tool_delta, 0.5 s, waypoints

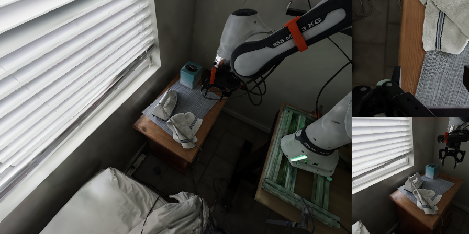R 178 547 442, -6 99 -10, -89 -1 46, 69. Camera 818, 0 86 52, 100 0 0

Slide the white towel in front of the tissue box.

R525549552499494534499
